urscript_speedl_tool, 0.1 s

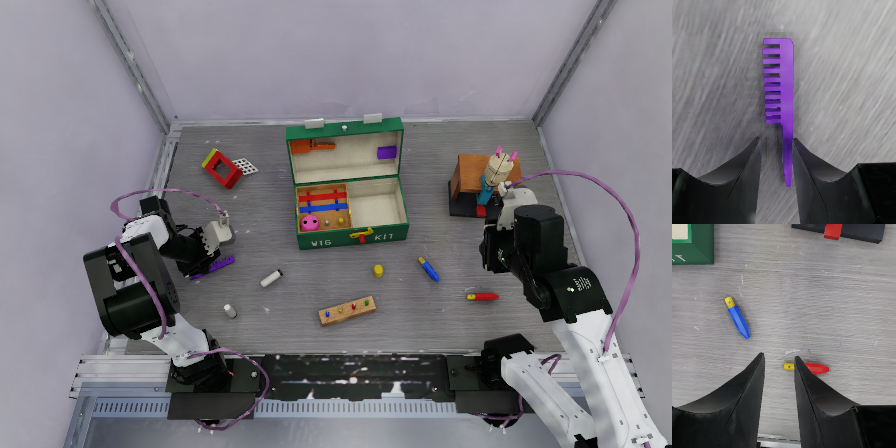R 289 740 367, -8 64 76, 100 0 10, 22. L -353 932 420, 36 91 22, 44 3 -89, 22. Camera 955, -2 87 50, 100 2 0

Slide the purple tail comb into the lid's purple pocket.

speedl(in_tool([0.000, 0.000, 0.000, 0.00, 0.00, 0.00]), a=5) # right
rq_move(192) # right
speedl(in_tool([-0.006, 0.014, 0.011, 0.00, -0.02, 0.03]), a=5) # left
rq_move(193) # left
